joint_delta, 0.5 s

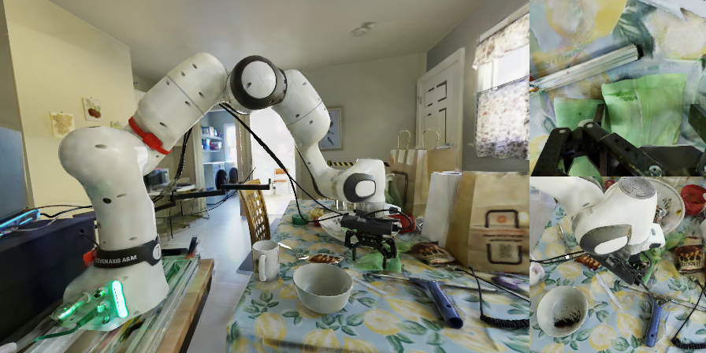R joints 6 49 8 -95 -10 144 -28, 650 163 6, 0 0 -100, -74 67 0, 88. Camera 292 -484 377, 5 99 -9, 100 -5 -5

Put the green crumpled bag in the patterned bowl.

R502506497506500502500500
